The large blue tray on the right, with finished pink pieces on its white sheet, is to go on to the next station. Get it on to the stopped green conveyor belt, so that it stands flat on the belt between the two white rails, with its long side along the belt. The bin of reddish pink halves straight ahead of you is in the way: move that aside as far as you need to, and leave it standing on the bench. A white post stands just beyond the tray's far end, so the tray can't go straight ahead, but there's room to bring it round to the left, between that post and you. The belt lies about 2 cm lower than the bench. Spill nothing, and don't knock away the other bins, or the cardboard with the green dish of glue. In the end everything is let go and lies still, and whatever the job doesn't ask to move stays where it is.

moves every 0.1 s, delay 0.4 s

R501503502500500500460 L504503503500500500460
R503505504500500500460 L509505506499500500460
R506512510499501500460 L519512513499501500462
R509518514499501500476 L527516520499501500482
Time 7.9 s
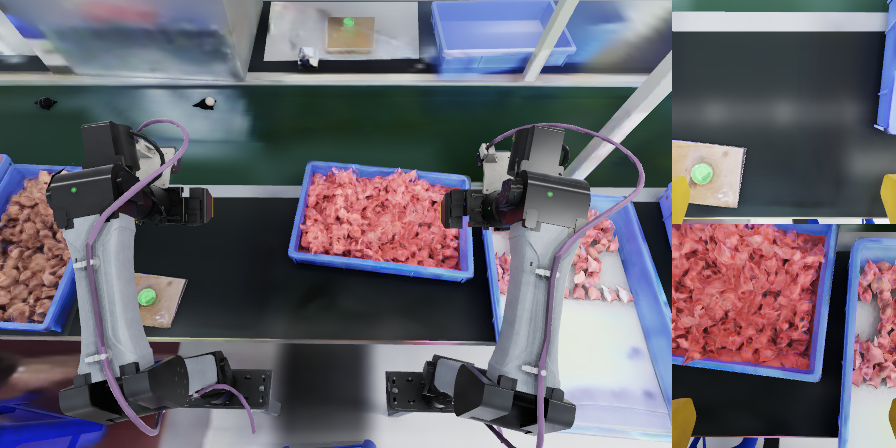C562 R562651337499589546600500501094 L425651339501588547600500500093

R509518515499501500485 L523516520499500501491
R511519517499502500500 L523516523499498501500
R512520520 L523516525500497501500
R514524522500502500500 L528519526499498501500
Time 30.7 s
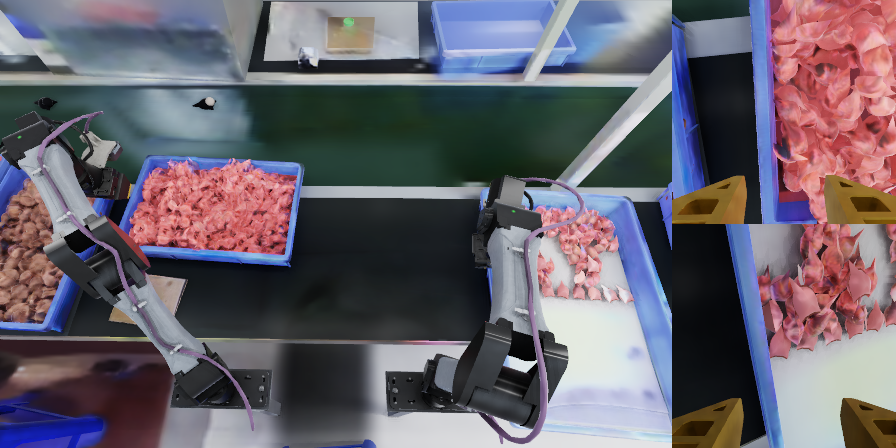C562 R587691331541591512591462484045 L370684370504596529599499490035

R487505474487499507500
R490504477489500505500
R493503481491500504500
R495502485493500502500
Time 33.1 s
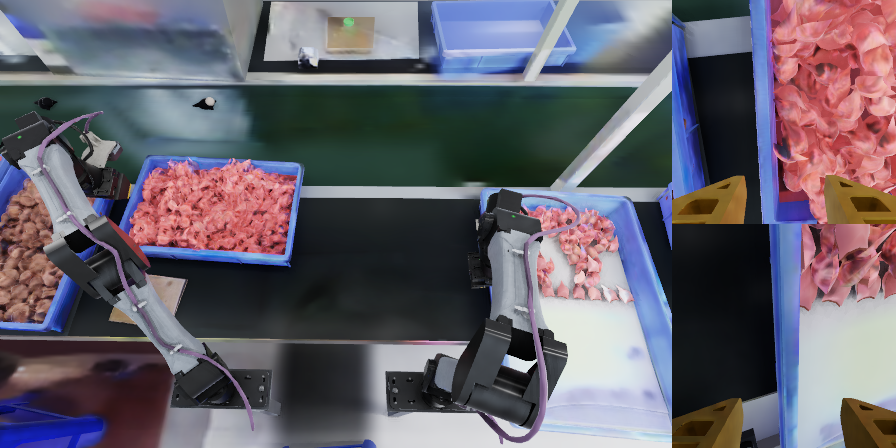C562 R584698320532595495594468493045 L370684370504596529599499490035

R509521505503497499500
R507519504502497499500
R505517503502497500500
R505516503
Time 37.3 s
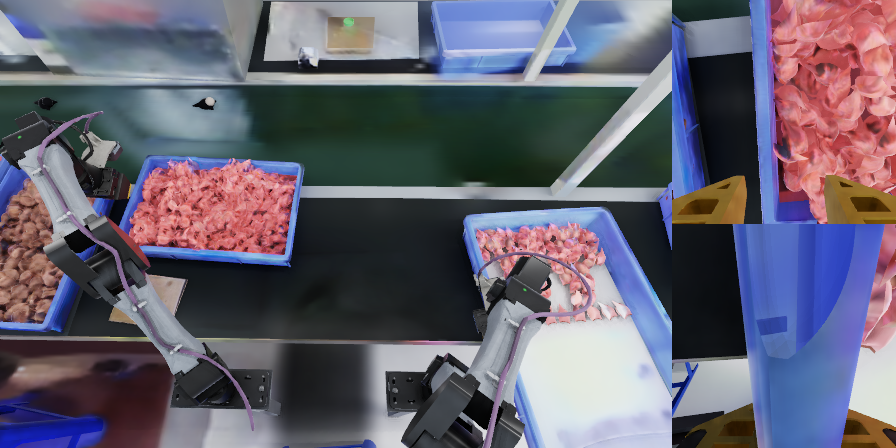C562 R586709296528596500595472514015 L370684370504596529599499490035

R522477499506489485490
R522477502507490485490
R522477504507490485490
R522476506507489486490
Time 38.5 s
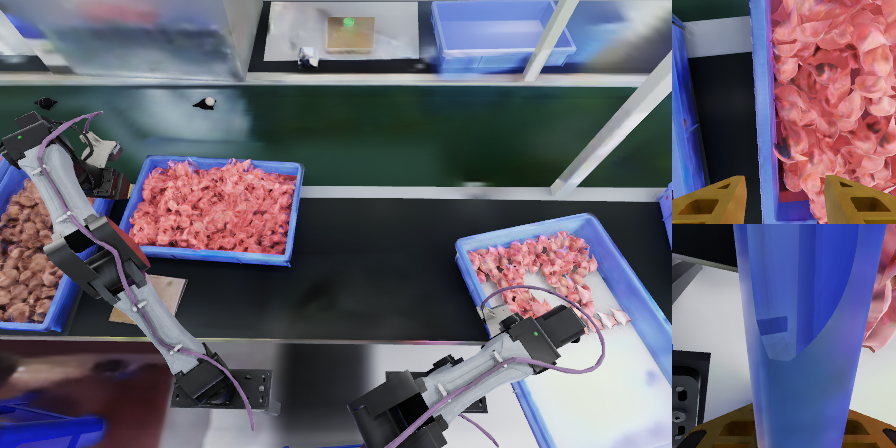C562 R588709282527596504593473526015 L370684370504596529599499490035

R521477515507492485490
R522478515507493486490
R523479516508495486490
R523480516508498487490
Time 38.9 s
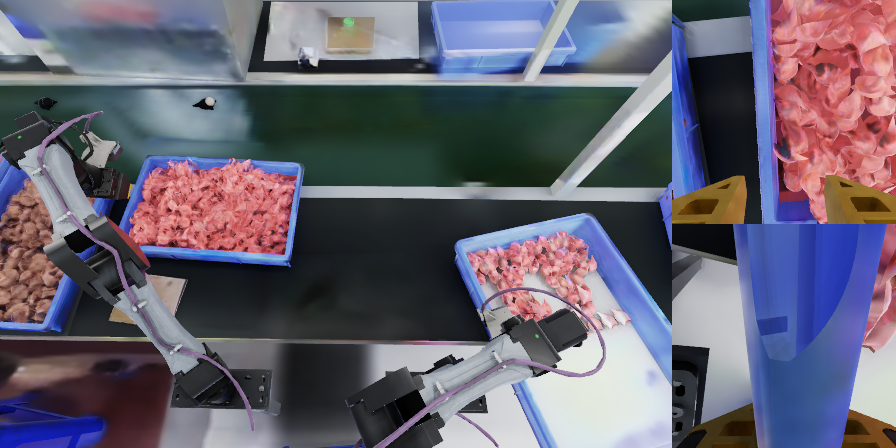C562 R588709282527596505592473527015 L370684370504596529599499490035

R523481515508499488490
R523482515508501489490
R523482514508502489490
R523483513508503489490
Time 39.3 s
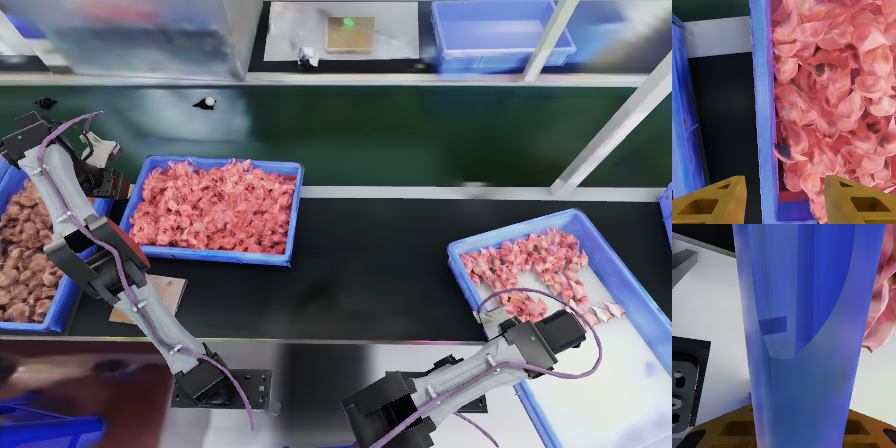C562 R588708282528596506590471533016 L370684370504596529599499490035

R522484511508504490490
R522485509507505490490
R521488507506505491490
R519491507505505491490
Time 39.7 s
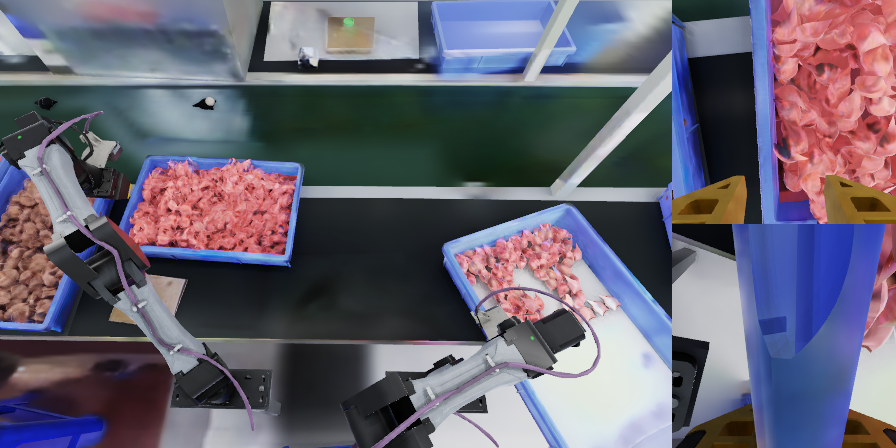C562 R588707283528596507588471537016 L370684370504596529599499490035

R516493506504504493490
R514494505503503493490
R514494504502501493490
R514494504502500493490
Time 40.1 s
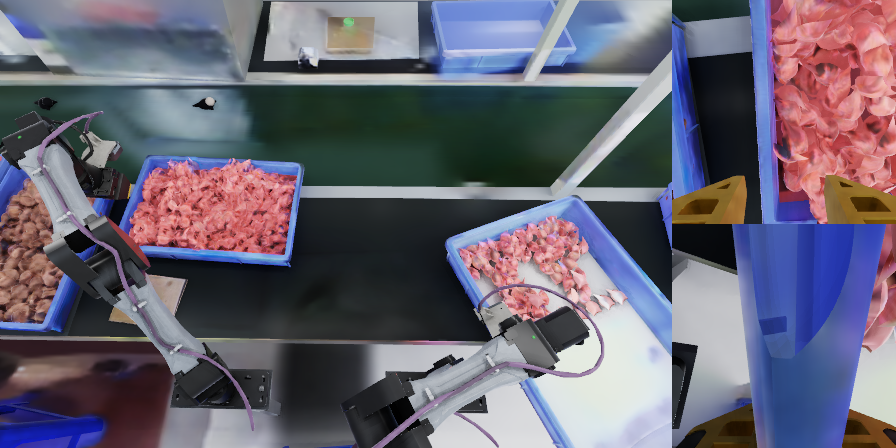C562 R589705284531595510588467535016 L370684370504596529599499490035

R514494504502499493490
R514494505502499493490
R517491506504497491490
R520487507505495489490
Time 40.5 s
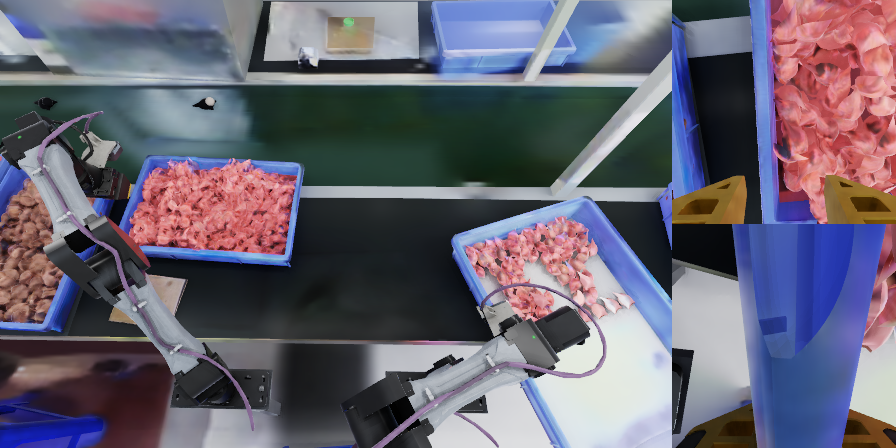C562 R590705284532594511589467531016 L370684370504596529599499490035

R517488508507490490490
R514489509508486491490
R510490519509481491490
R507491530509476490490
R503492541509474490490
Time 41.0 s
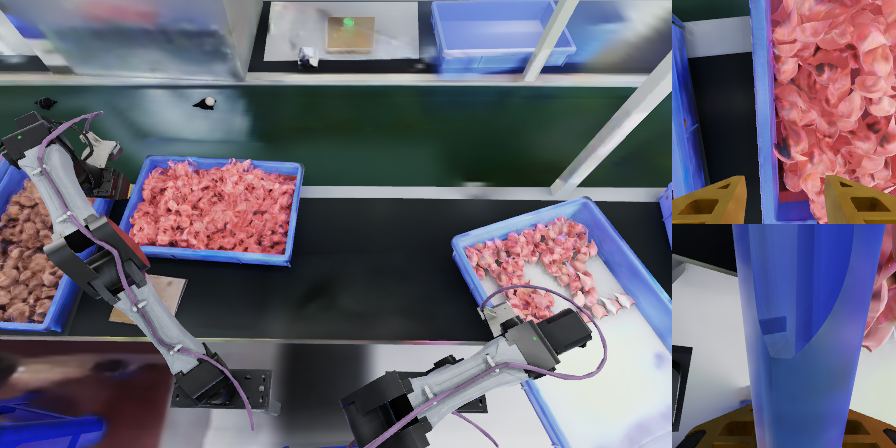C562 R590705284532594511589467532016 L370684370504596529599499490035

R499493549510473490490
R494495551510475490490
R490496549510478491490
R487498544509483493490
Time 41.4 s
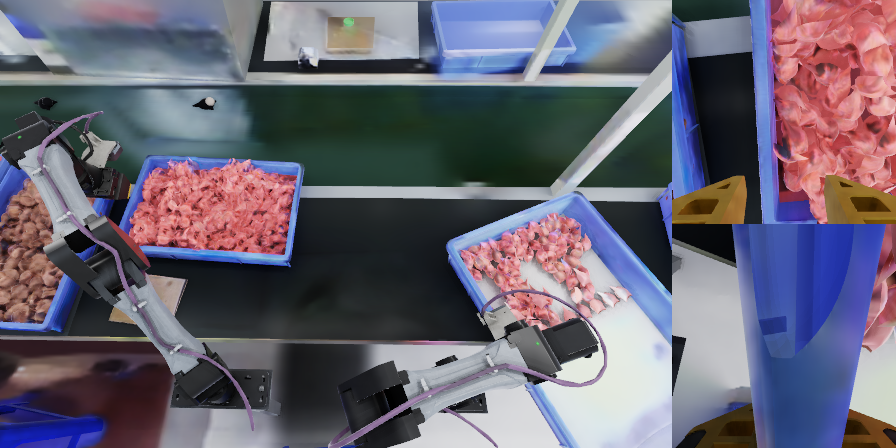C562 R591705284532594514585465540016 L370684370504596529599499490035

R486500538508488494490
R484502533506492495490
R483502530506494495490
R482502527506494495490
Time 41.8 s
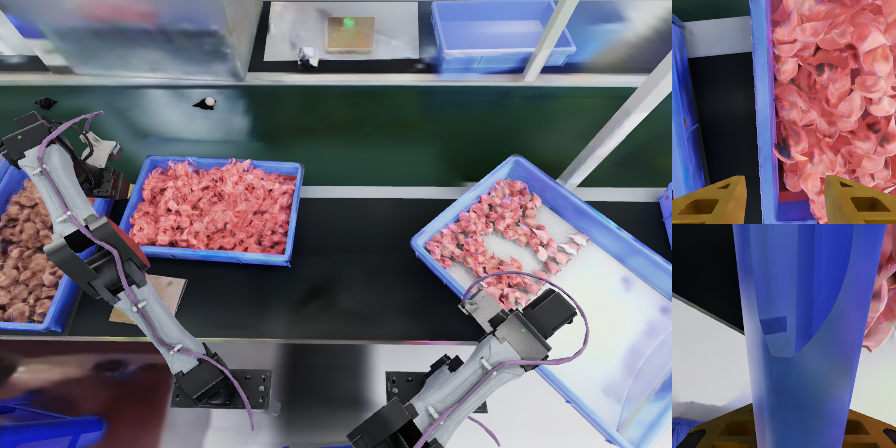C562 R586703297530591527567459562016 L370684370504596529599499490035

R481502525506494494490
R481502523506495494490
R480502521506495494490
R481503518506495494490
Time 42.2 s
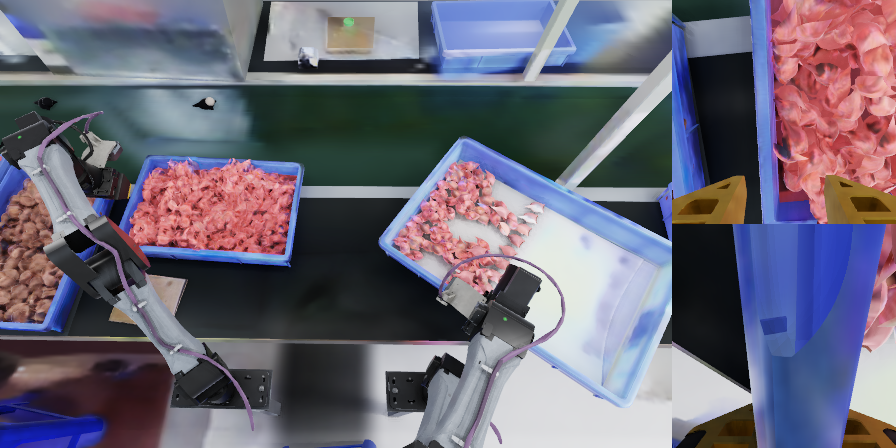C562 R576702307525591534552458574016 L370684370504596529599499490035

R482503516505496493490
R484503516505495492490
R486503517505495492490
R490502523506494492490
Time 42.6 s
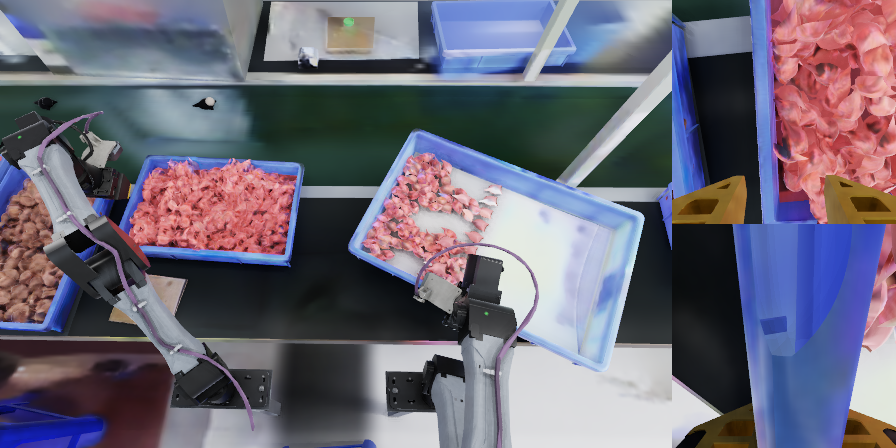C562 R565702312518590539540457581016 L370684370504596529599499490035

R493500530507493492490
R500497543509492494490
R504492555511489495490
R506487565514488497490
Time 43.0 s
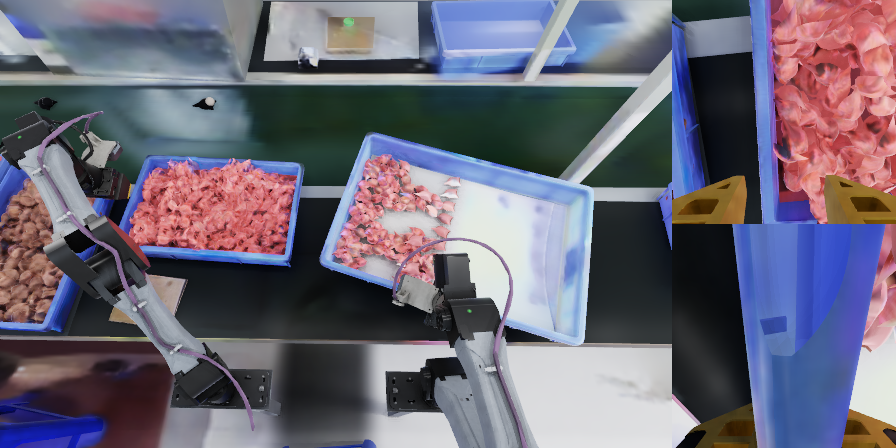C562 R553704314509591540525459588016 L370684370504596529599499490035

R507482572516488497490
R507478573518488498490
R506477574518489498490
R505477573518490499490
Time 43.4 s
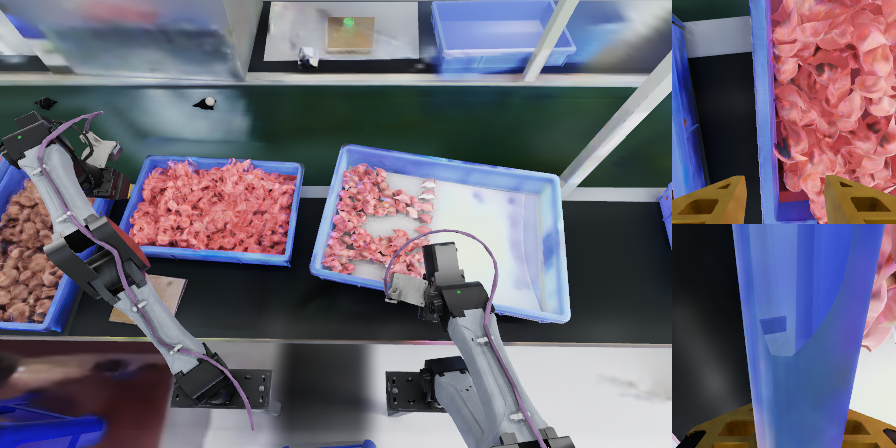C562 R551707319506594535517465592016 L370684370504596529599499490035

R504480571516491500490
R503482569515492500490
R502483567513493501490
R502483566513493501490
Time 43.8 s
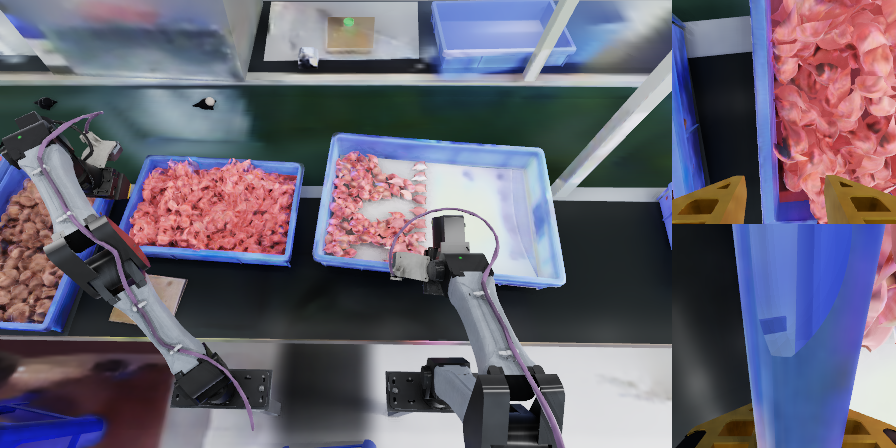C562 R553707334504593537509463592016 L370684370504596529599499490035

R501482566513494502490
R501481565514495502490
R500480565514495502490
R499481550513496502490
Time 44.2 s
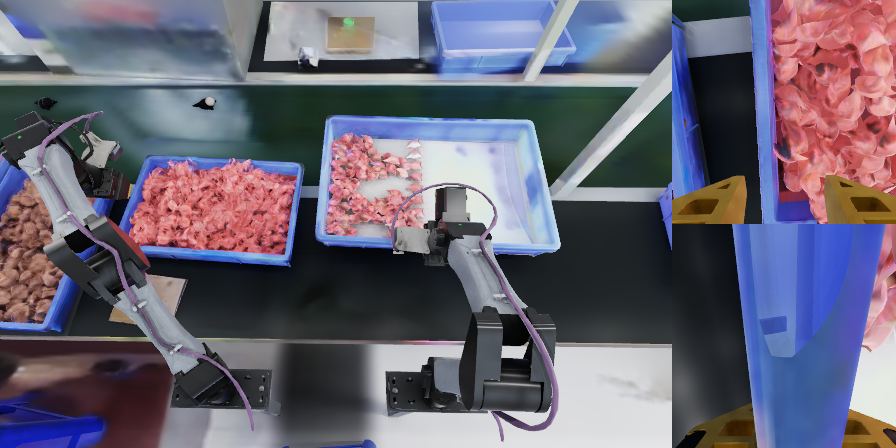C562 R555706352502592539503461592016 L370684370504596529599499490035

R499481550513496503490
R500481551512496503490
R500481559511496503490
R499483546510497503490
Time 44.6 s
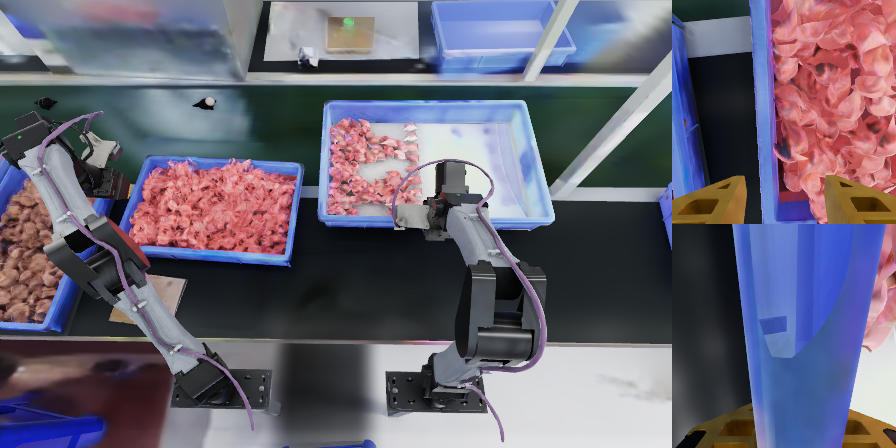C562 R555705365501592540500460592016 L370684370504596529599499490035

R499482542509497503490
R500482542508498503490
R501482551508498503490
R500484541509498504490
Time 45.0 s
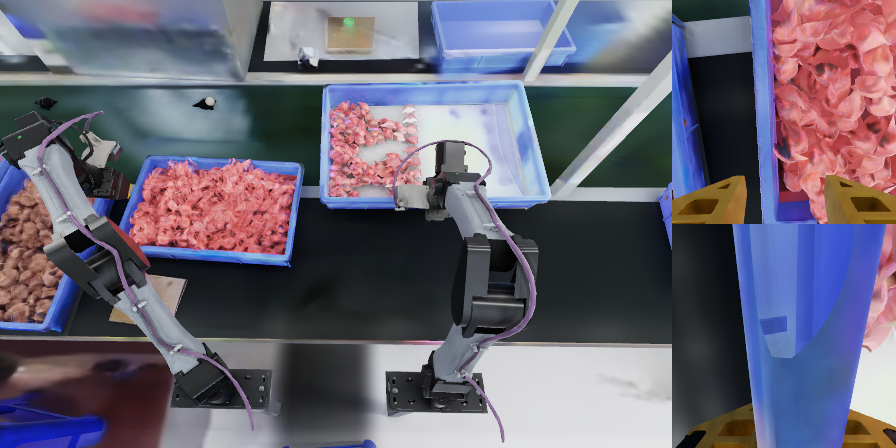C562 R556704379501590543499457590016 L370684370504596529599499490035

R501485540509498504490
R501486541508498504490
R501487552508498504490
R501490555509498503490
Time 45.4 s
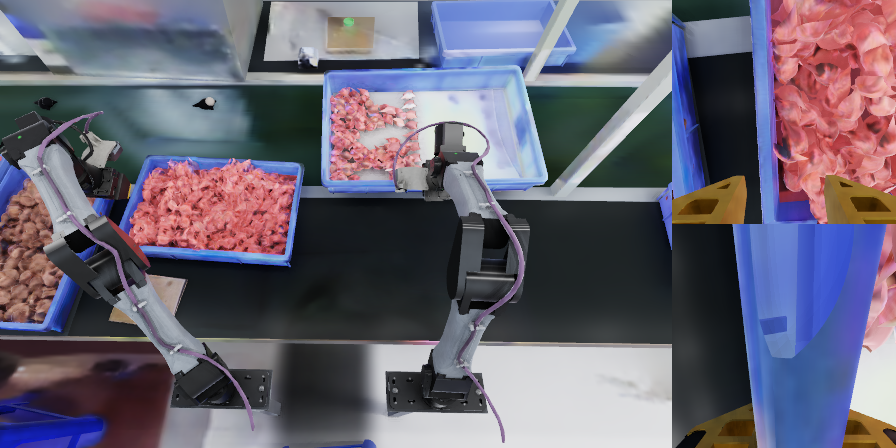C562 R557703392501589545498455589016 L370684370504596529599499490035

R501492553509498503490
R500491542508498503490
R500489538508498503490
R500486536507498503490
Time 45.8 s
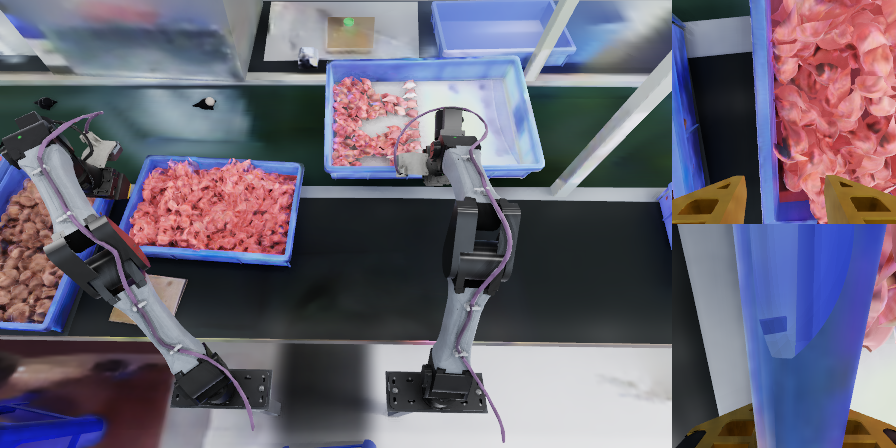C562 R558704402501589545499455589016 L370684370504596529599499490035

R500482532507498503490
R500480527508499503490
R499486517507499504490
R498493511505499504490
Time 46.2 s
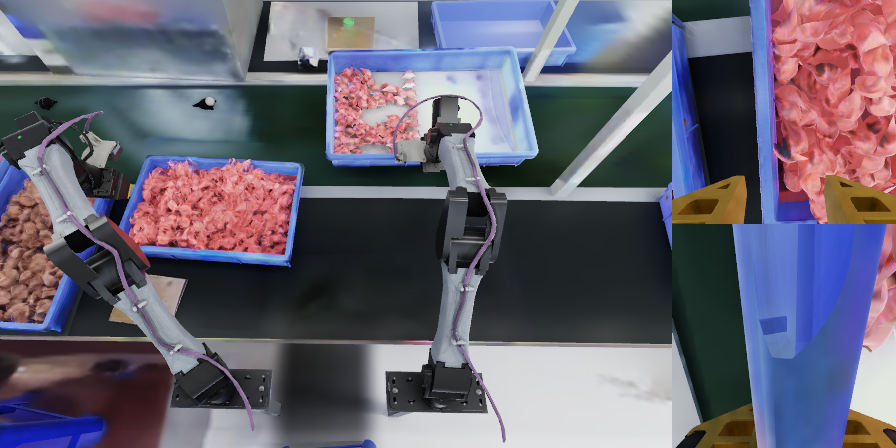C562 R559708415501589546499454589016 L370684370504596529599499490035

R499507504500499504490
R500520498495499504490
R499514497496499504490
R500517489493500504490
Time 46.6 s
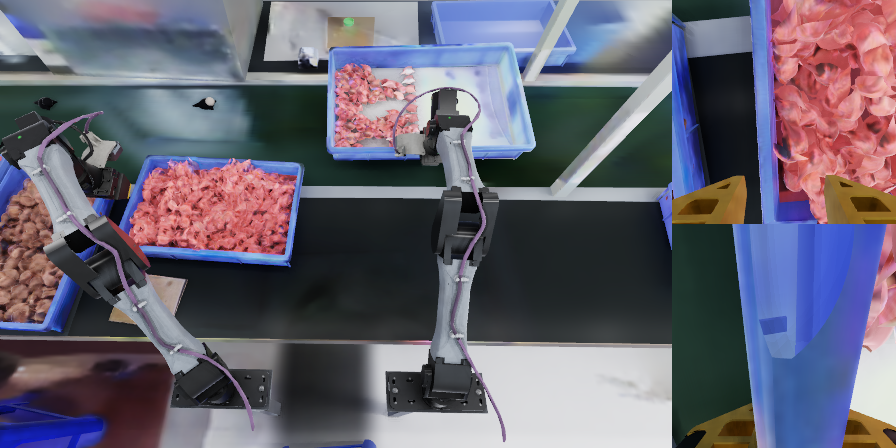C562 R559709420501589546499454589016 L370684370504596529599499490035

R501515485492500503490
R501514485493500503490
R502510488494500502490
R502516483491500502490
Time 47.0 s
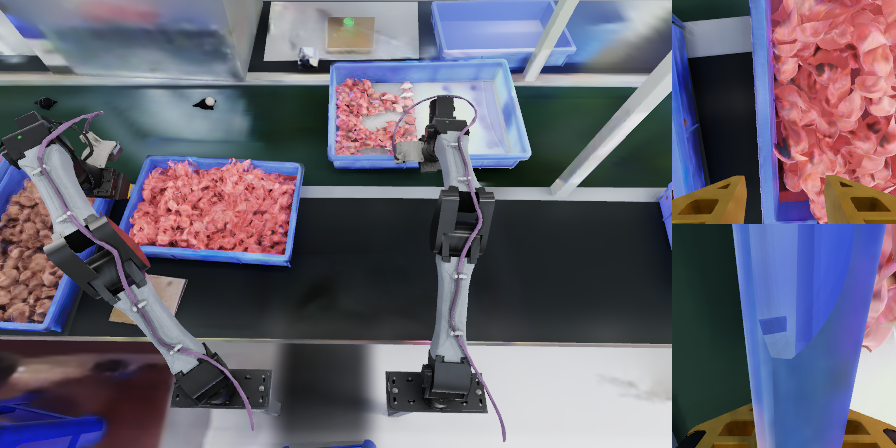C562 R560719417501593536499464593016 L370684370504596529599499490035

R503520478489501502490
R503524475487501502490
R503526472486501502490
R503529470485501502490
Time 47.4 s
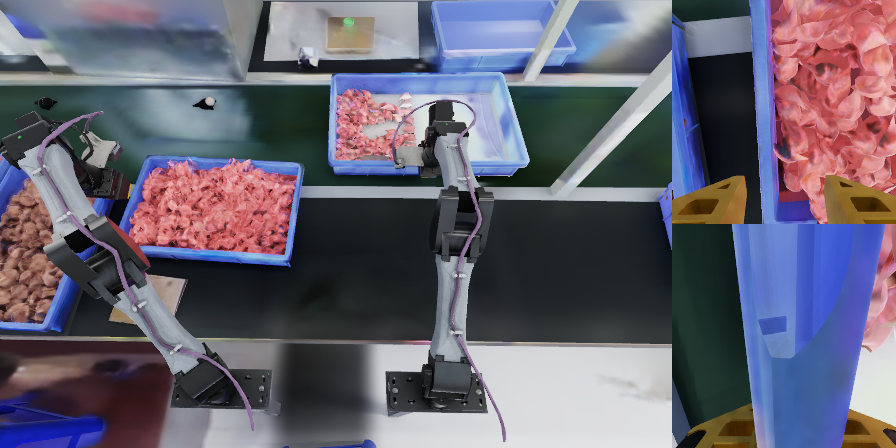C562 R560721416500594534500466594016 L370684370504596529599499490035

R504531468483501502490
R504533466482501502490
R504535464481501502490
R504537461480501502490
R504537461480502502490
R503537461480502502490
R503537461480502502490
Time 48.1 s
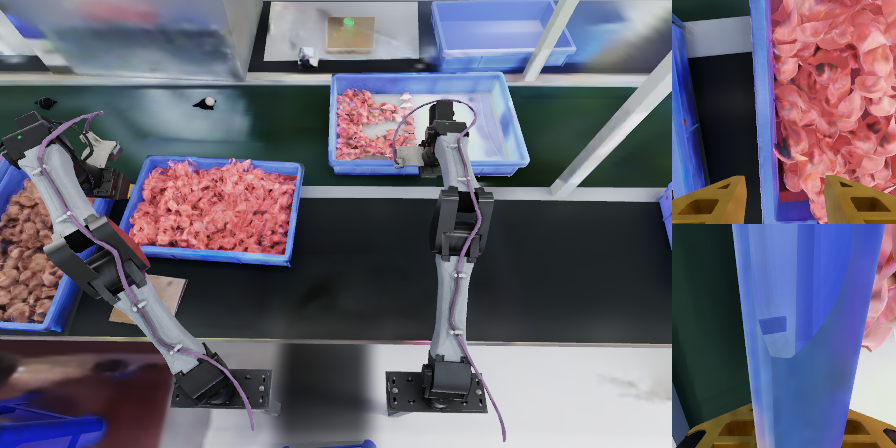C562 R560721416500594533500467594015 L370684370504596529599499490035

R503537461480502502490
R504537461480502502490
R503537461480502502490
R503537461480502502490
R503535462481501501490
R503531463482501501490
R503530463482501501490
R500523460481501502540
R497516457480500502540
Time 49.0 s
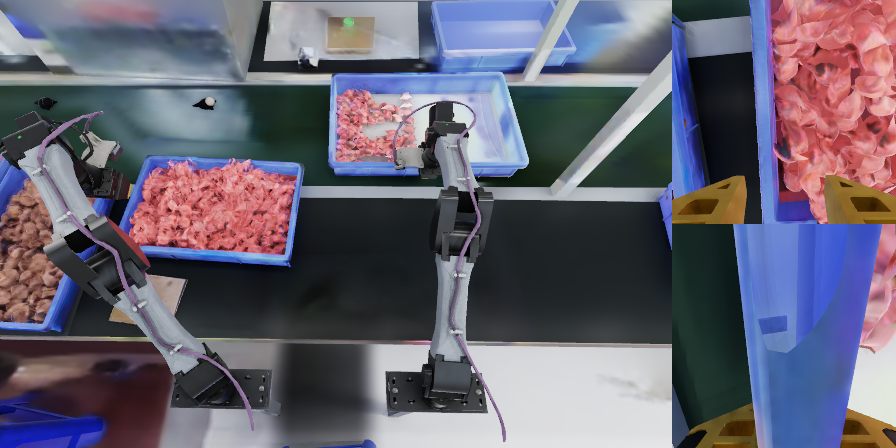C562 R560722416500595533500467595015 L370684370504596529599499490035

R497500453479499501531
R491484449479498501500
R487466444480497501500
R487451441481497501500
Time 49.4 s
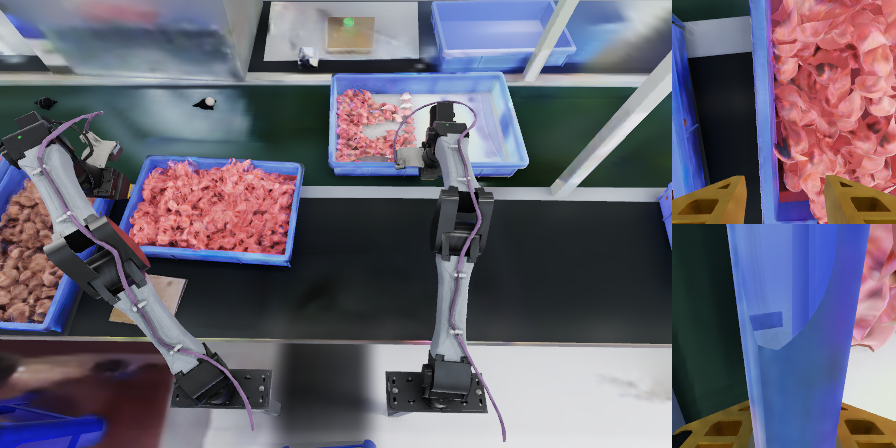C562 R561722416499594533501467594039 L370684370504596529599499490035

R487442435482496501500
R488456441482496500500
R489462435481496500500
R489479435479496500500
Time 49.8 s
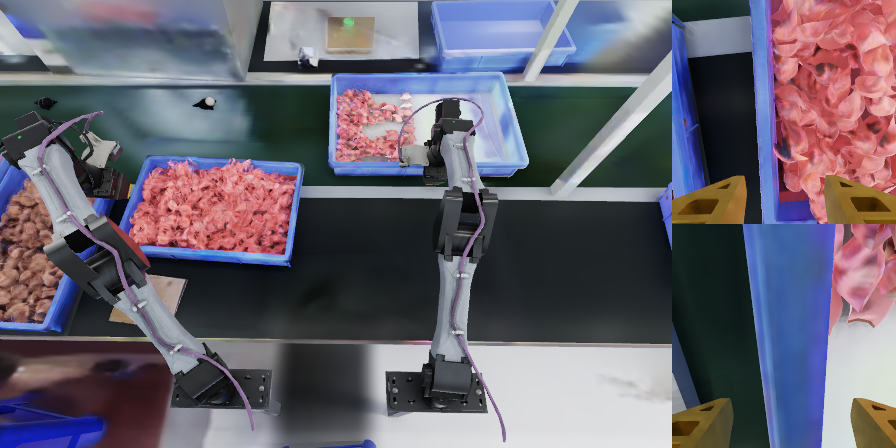C562 R563718413499595531503469595055 L370684370504596529599499490035

R490487433478496501500
R490496439478496501500
R491505445478496501500
R491511450479496500500
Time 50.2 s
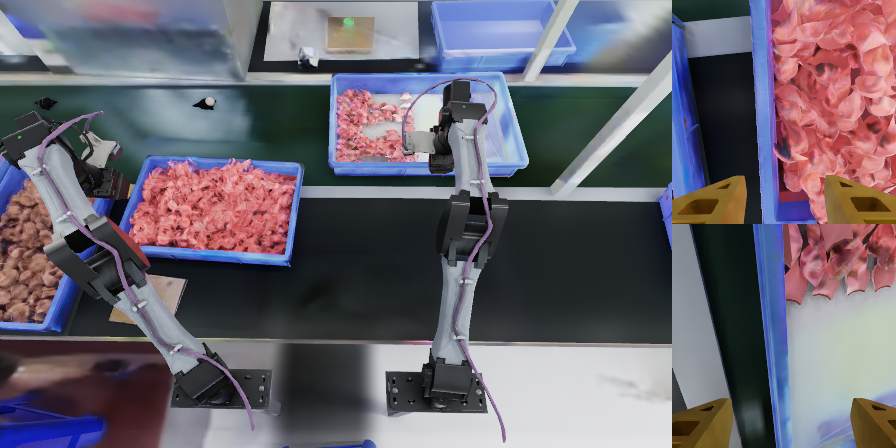C562 R562700409499594534503466594055 L370684370504596529599499490035

R490513451479496500500
R490512452479496500500
R490508455480496500500
R491505458482496500500
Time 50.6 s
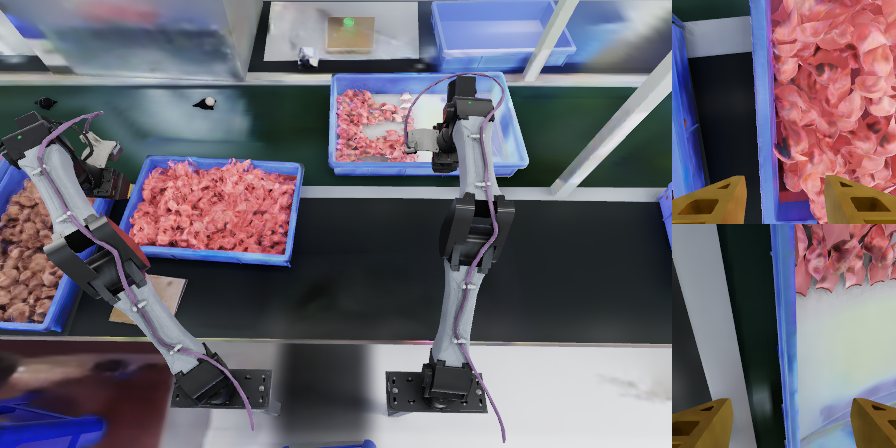C562 R562694405499594534504466594055 L370684370504596529599499490035

R493506461483497500500
R495507466485498500500
R496508472487498500500
R496509477489499500500
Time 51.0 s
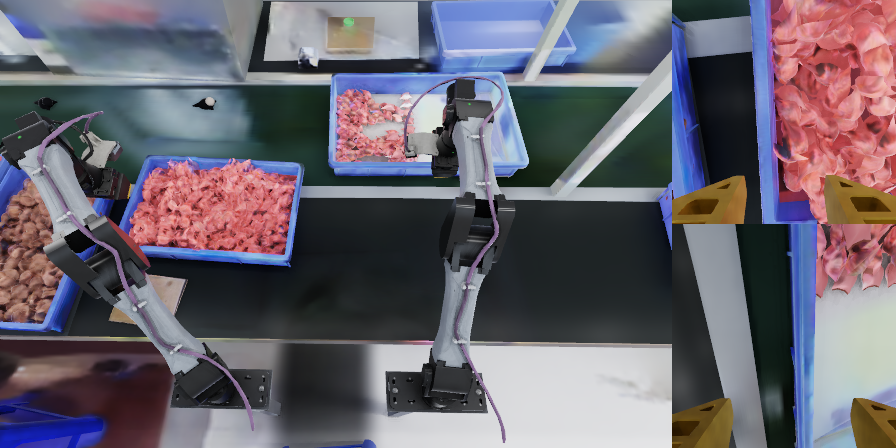C562 R562696402499596529503471596055 L370684370504596529599499490035

R497507482491499500500
R498504487493500500500
R500501492496500499500
R501500496
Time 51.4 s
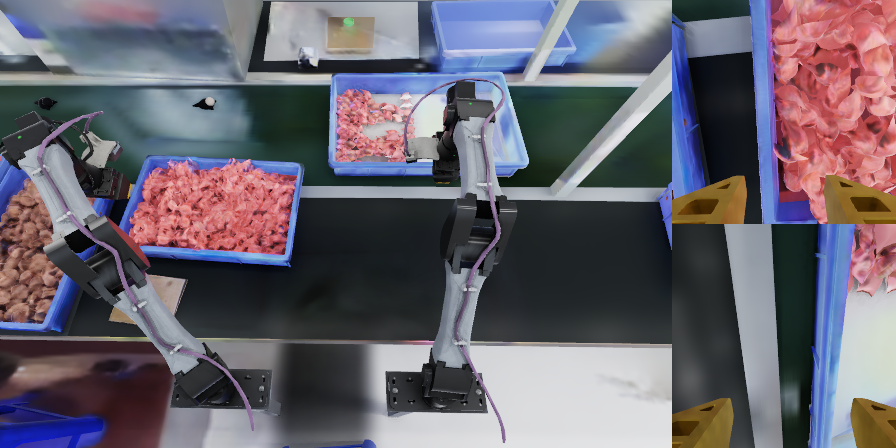C562 R561696397498597523502477597055 L370684370504596529599499490035

hold
hold
R501499502
R500499502
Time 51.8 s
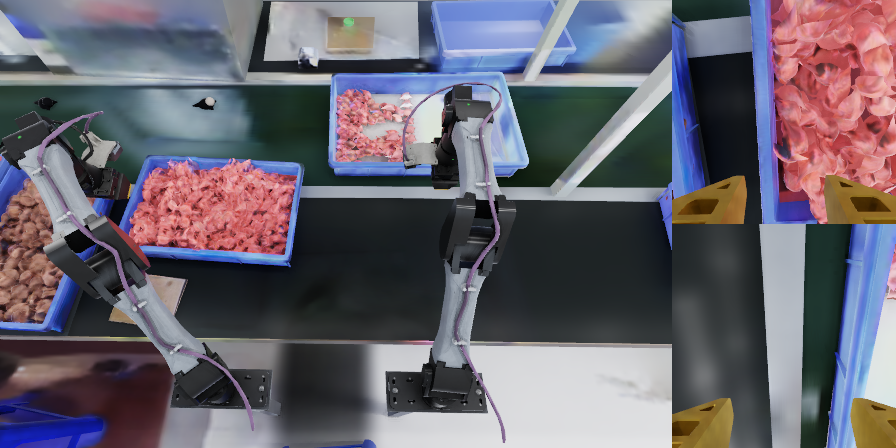C562 R560697393498599516501484599055 L370684370504596529599499490035

R500499502
R500499502
R500499502
R500499502
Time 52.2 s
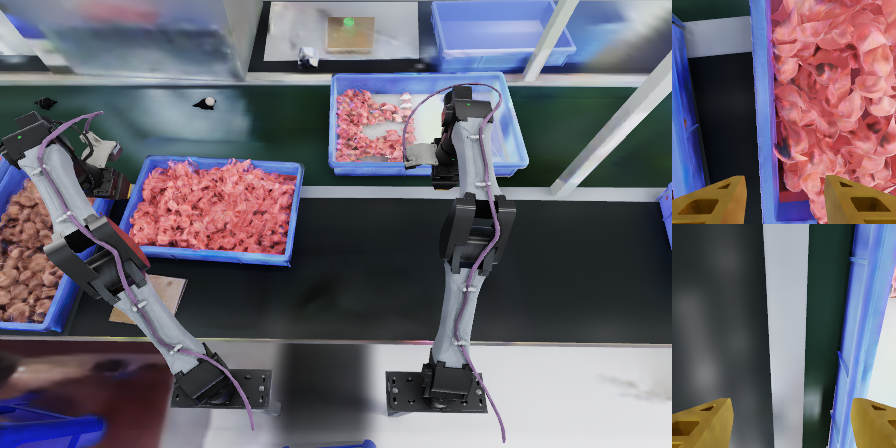C562 R561697393498599516501484599055 L370684370504596529599499490035

hold
hold
R500499502
hold
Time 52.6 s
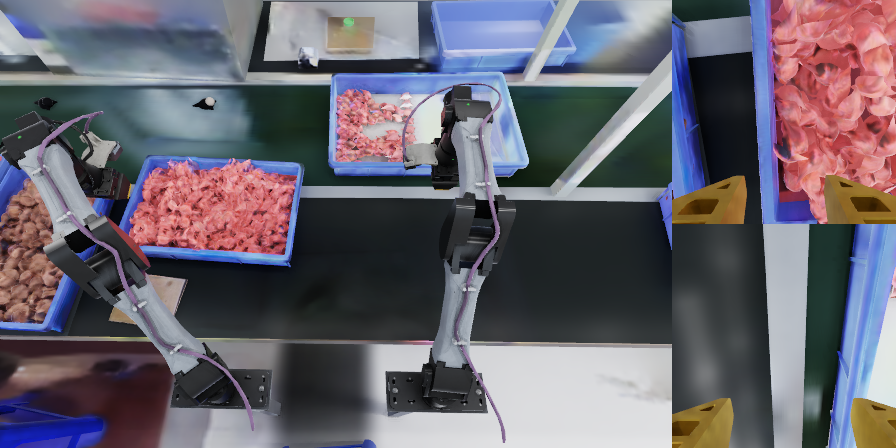C562 R561697393498599516501484599055 L370684370504596529599499490035

hold
hold
hold
hold
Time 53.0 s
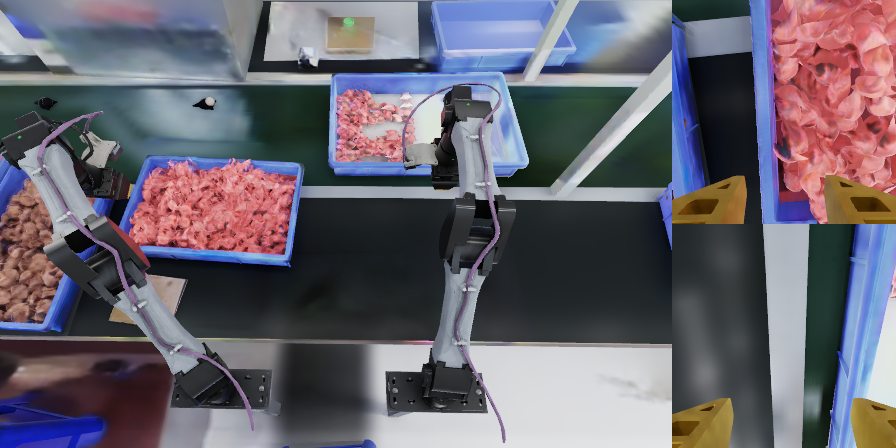C562 R561697393498599516501484599055 L370684370504596529599499490035

hold
hold
hold
